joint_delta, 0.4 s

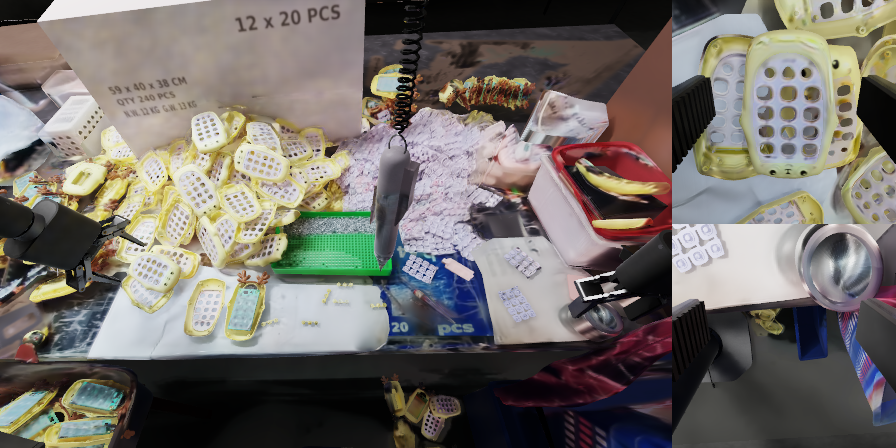R joints -58 62 88 -104 34 136 12, 444 -428 96, -5 -1 -100, -3 -100 1, 75. L joints -115 -90 101 -108 -7 118 -82, 538 408 66, 23 -6 -97, 90 -38 24, 73. Camera 262 -34 597, 57 5 -82, 4 -100 -4

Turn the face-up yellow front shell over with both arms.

L501499492506497492505502
